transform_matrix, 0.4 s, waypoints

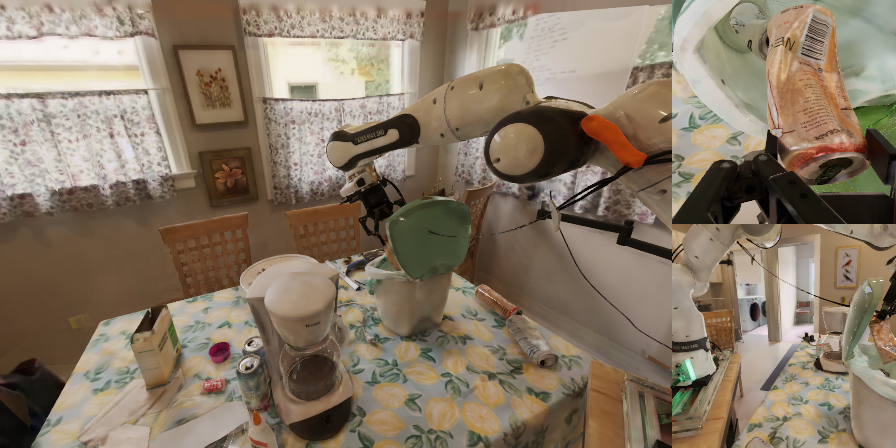R 614 -181 313, -48 -4 -88, -64 -67 38, 66. Camera 224 479 662, 64 -68 -36, -75 -66 -7
matrix: 0.599 -0.641 -0.480 0.614 -0.745 -0.666 -0.040 -0.181 -0.294 0.381 -0.877 0.313; gripper: 0.066

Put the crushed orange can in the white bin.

matrix: 0.566 -0.680 -0.466 0.585 -0.706 -0.692 0.152 -0.262 -0.426 0.243 -0.872 0.218; gripper: 0.065
